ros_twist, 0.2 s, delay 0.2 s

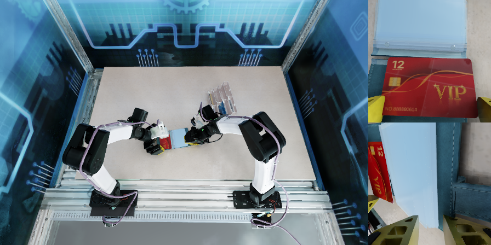R 264 -12 20, -10 68 -73, 11 -72 -69, 22. L 266 122 21, 8 -58 -81, -98 -20 4, 84. Camera -159 -6 953, 50 1 -87, 1 -100 -1

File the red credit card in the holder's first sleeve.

right_twist: {linear: {x: 0.000, y: 0.000, z: 0.000}, angular: {x: 0.00, y: 0.00, z: 0.00}}
right_gripper: {position: 0.022}
left_twist: {linear: {x: -0.002, y: 0.000, z: -0.002}, angular: {x: 0.02, y: 0.00, z: 0.00}}
left_gripper: {position: 0.074}
